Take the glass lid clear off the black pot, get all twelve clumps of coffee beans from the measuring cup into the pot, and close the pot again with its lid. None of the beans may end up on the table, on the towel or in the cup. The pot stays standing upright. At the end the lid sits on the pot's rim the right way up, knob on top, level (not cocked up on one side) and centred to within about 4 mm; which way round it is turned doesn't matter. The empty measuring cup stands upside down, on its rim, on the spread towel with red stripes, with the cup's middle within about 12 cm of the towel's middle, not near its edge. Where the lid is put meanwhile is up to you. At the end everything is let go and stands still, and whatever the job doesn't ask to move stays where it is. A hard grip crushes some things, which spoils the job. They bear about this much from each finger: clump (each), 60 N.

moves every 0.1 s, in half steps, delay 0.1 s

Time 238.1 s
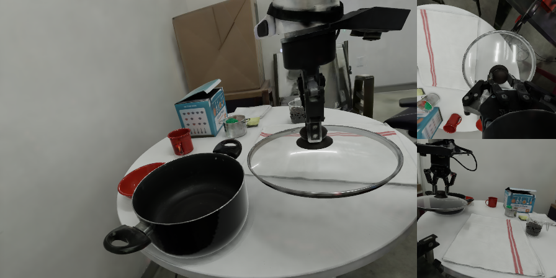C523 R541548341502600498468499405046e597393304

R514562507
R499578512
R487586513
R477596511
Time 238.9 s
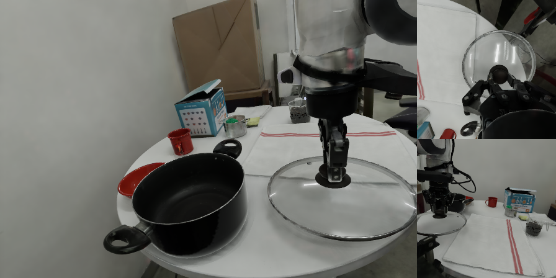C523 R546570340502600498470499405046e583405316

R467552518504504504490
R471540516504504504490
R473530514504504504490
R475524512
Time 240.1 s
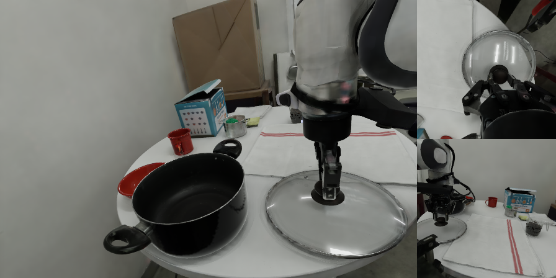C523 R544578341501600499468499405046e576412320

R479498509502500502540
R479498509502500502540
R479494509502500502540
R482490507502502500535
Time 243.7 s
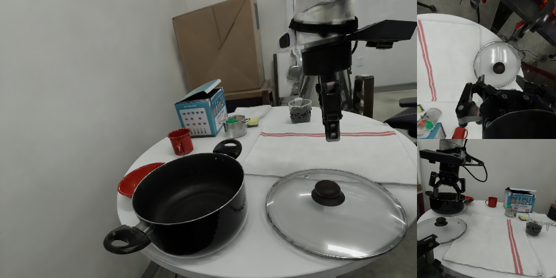C523 R551554348501599486460488409089e597395310

R540546539475514508500e482532559
R538546538475514512500e484536561
R536546540475514516500e486538563
R531546542477516521500e486540565
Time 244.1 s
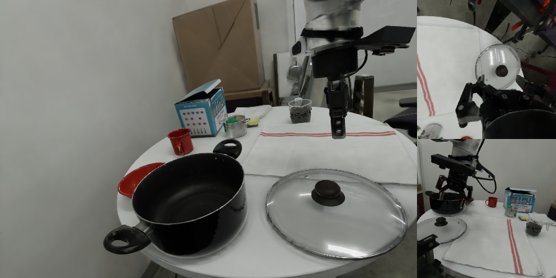C523 R556557352492596473455473415089e597398316

R525546546478516525500e488542567
R521546551484518529500e490544567
R516544559488520533500e494546568
R516544567494520538500e496548568
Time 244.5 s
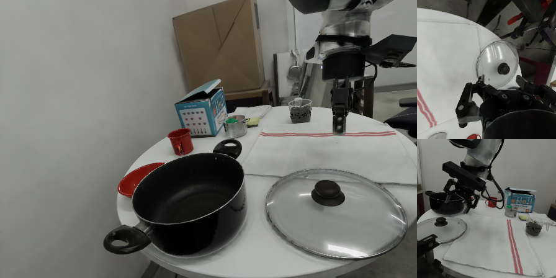C523 R557560357474590465454457423089e597402323

R515542577500522538500e500550568
R516542589507522541500e502552568
R518540599514524539500e504552566
R521540612522524537500e504554564
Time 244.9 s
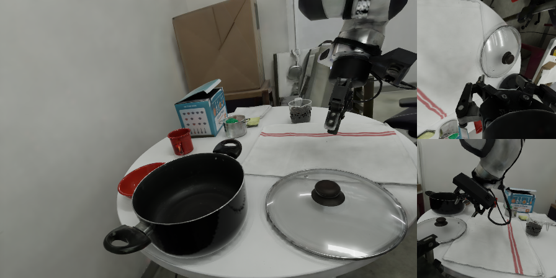C523 R556562368449581472457447427089e598407331

R528538620528526534500e506554563
R538538629532526530500e508556561
R550536633536526526500e510556559
R559536636541528521500e510556557
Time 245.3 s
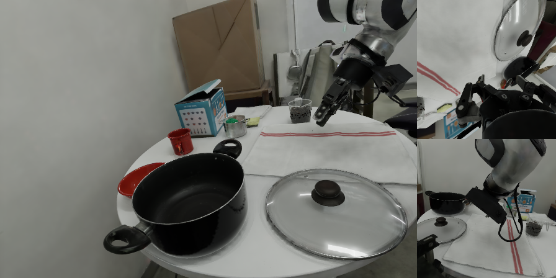C523 R557561387429570493458450424089e601412337

R569536637545528517500e513556555
R580536633545528511500e513554551
R588536628546526505500e513554549
R595534620544526499500e511552545
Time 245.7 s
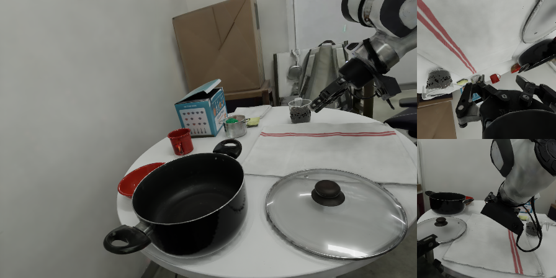C523 R564560409422559522451465420089e604416343

R597534610542524495500e511550541
R598534598539522490500e510548537
R597536584533522488500e510546535
R592536572529520488500e508542531
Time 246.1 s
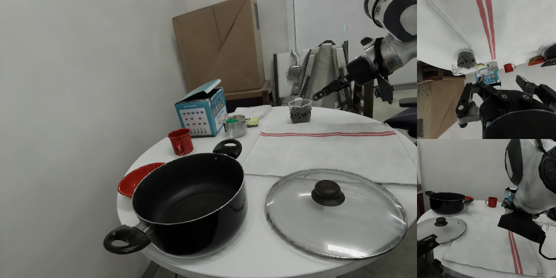C523 R575557428426549546441484421089e606420347

R585538555523516487500e506540528
R576540541517514487500e504536524
R564544526511510487500e501532522
R549546511505508488500e499528518
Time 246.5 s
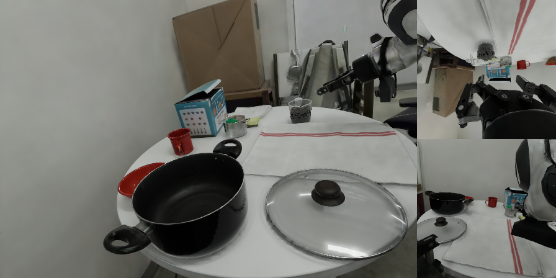C523 R584555438431542559434497425089e608423349

R536548496499504488500e495524516
R529550488495502490500
R525550484493500492500
R525550482491500491500
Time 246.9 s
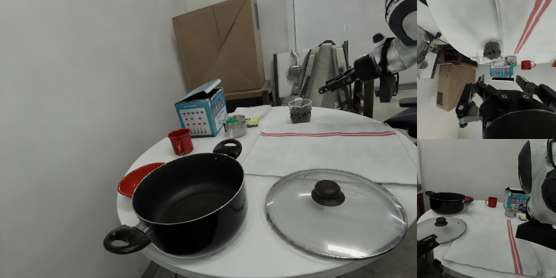C523 R585555440432541561433500426089e608424349

R525550482491500491500
R525550482491500491500
R521546483491500491500
R513534487492500494500
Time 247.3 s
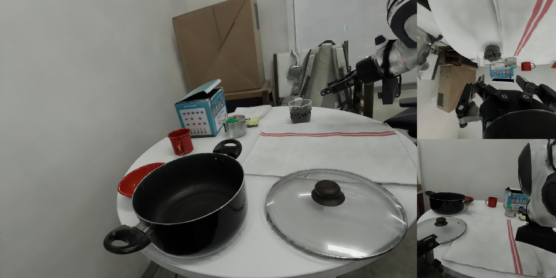C523 R588559438433543561432499426089e608425350

R504518494494498494500
R500506498
R496498500
R496494498
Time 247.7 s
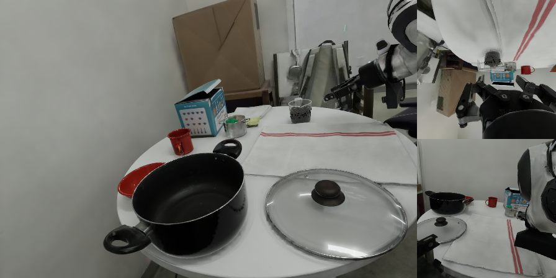C523 R589562438434546560433500426089e608427351

R498494496
R500494496
R500494498
R500494498
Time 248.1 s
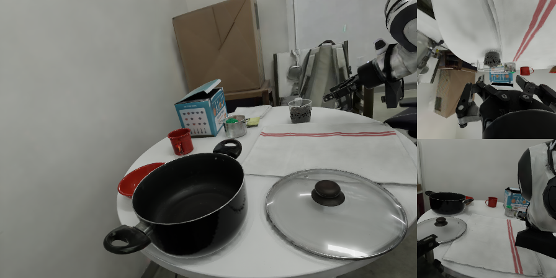C523 R588562438434546559433501426089e607427351

R500494498
R500494498
R500494498
R500494498
R500496496
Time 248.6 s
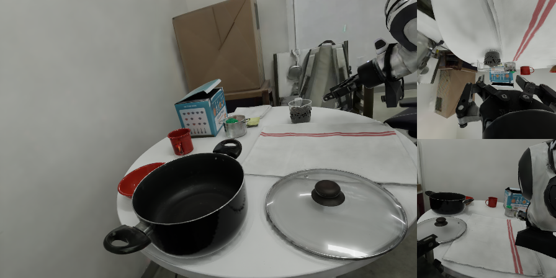C523 R588562438434546559433500426089e608427351

R500498496
R500500494
R500500496
hold
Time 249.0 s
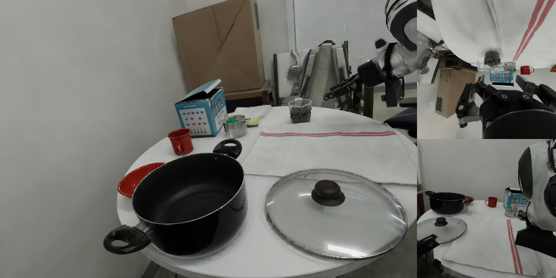C523 R588562438434546559433499426089e608426351

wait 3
R496504506
R493508512
R482518525
R473530540e463544516
R464544558e450564523
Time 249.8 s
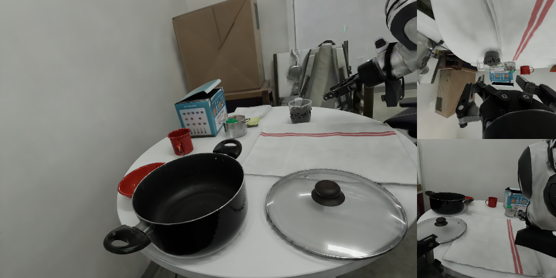C523 R587561438434546559433499426089e606427351

R458560569
R455568571
R460570570
R468564564e450588525
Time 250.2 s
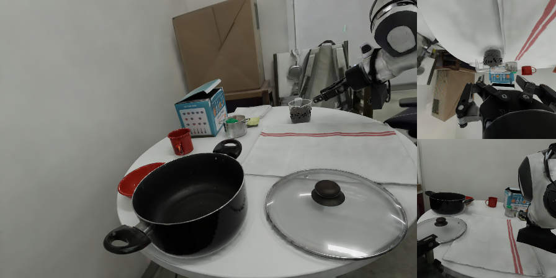C523 R581565445433546558434499425089e601433353

R472558558e453582519
R473552552
R469550548
R477542541
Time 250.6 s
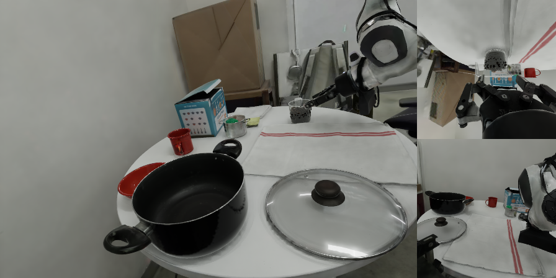C523 R576570450433546558434499425089e597439354

R483540539
R486538535e466556506
R486536535e464556504
R486534527
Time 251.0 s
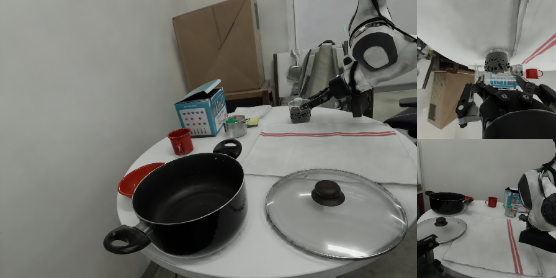C523 R575572454434547559433499426089e595443355

R480532525
R482532525
R486532527
R490530523
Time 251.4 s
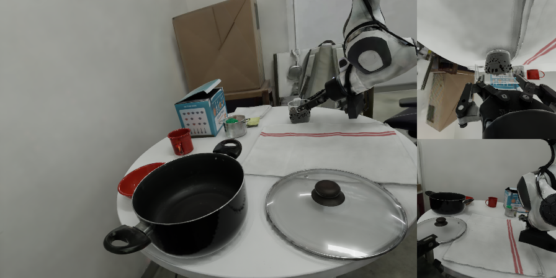C523 R572573455433547558434499425089e592446355

R490530523e474546502
R491530521e472546500
R491528519
R489526515
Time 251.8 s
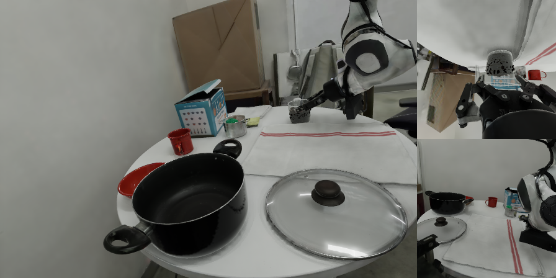C523 R572574456434547559433499426089e590447355

R493524514
R497522514
R497522514
R495520512
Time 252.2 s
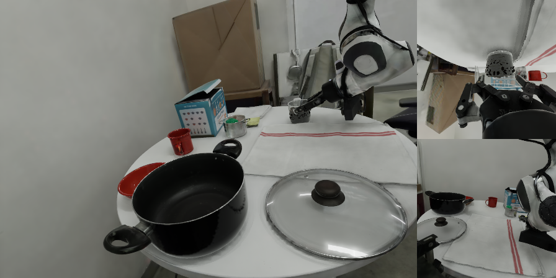C523 R572575457434547559433500426089e589449355

R494514508
R496508504
hold
R500496502
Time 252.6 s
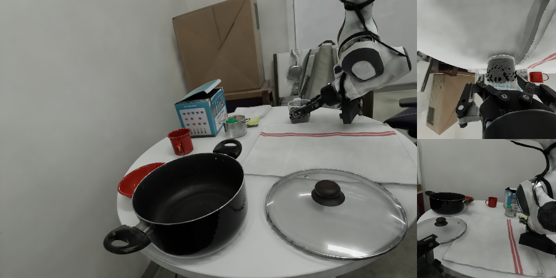C523 R571578458434546559433500426089e588452355

R502492500
R502494498
R500494498
R500496496
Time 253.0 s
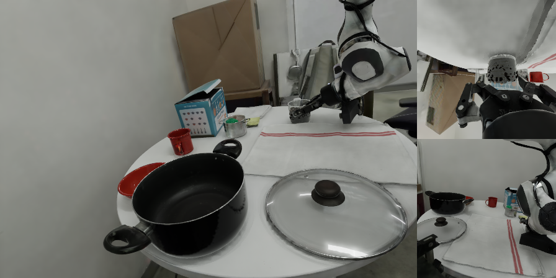C523 R571578459434546559433500426089e588452355

R500496496
R500496496
R500496496
R500496496
R500496496
R500496496
R500496496
R500496496
R500496498
R498496498
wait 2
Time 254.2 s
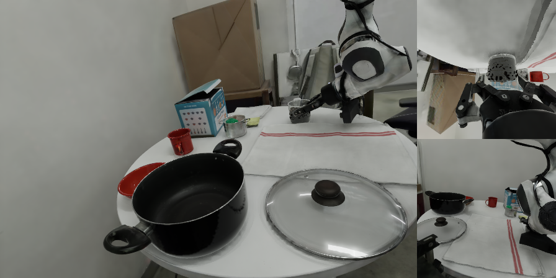C523 R571577458434546560433499426089e588452355

hold
hold
hold
hold
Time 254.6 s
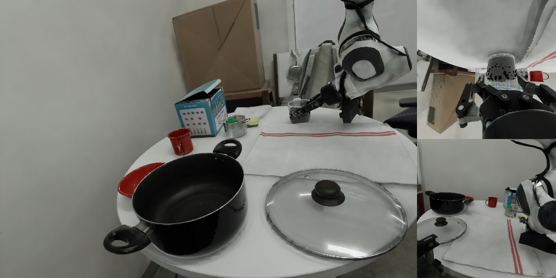C523 R571577458434546559433499426089e588452355

hold
R502502500500500500460
R502502500500500500460
R502502500500500500460
R502500500500500500460
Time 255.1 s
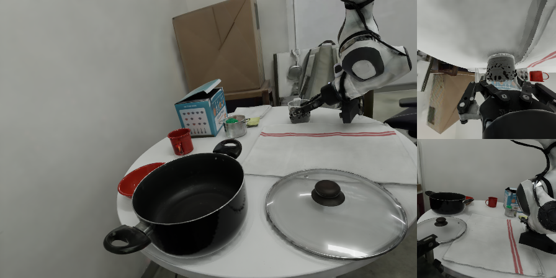C523 R571577458434546559433499426078e588452355

R500496500500500500460
R500492500500500500460e488498495
R496472496e485480487
R495452492
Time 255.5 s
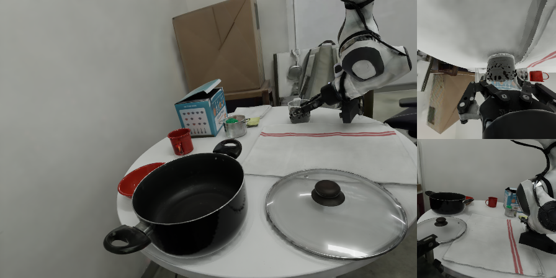C523 R571577458434546559433499426078e588450354

R483418481
R474392470500498502490
R457380447498494504490
R447378426498488506490
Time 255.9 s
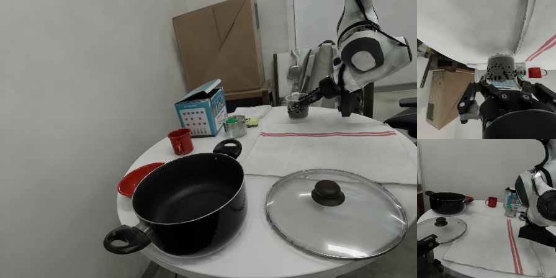C523 R567566456433545559434500425078e586443351

R441400416496484506490
R441420412496482508490
R445436414496482508490
R464456438496486506490
